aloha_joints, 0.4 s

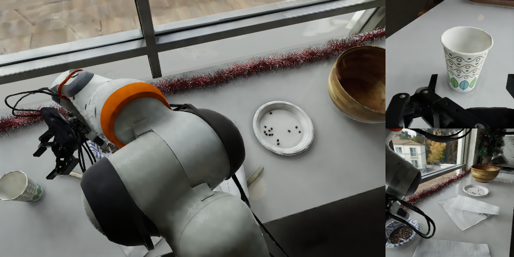R joints 22 41 13 -100 65 110 44, 394 531 107, -56 74 -38, 79 61 0, 88. Camera 144 92 826, 45 -2 -89, -5 -100 1
[0.386, 0.717, 0.232, -1.746, 1.141, 1.927, 0.766, 1.00]

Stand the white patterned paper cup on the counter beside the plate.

[0.410, 0.742, 0.247, -1.738, 1.160, 1.963, 0.758, 1.00]
